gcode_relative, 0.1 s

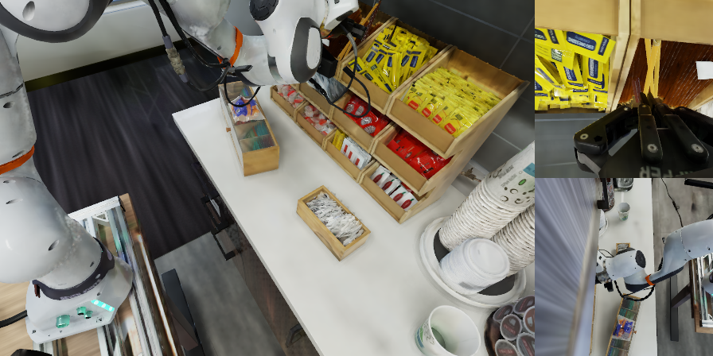R 777 169 364, 87 23 -43, -25 97 0, 5. Camera 226 -392 708, 29 55 -78, 88 -47 0

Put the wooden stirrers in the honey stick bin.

G91 G1 X0.0 Y0.0 Z0.0 A0.0 B0.0 C0.0 S0.0
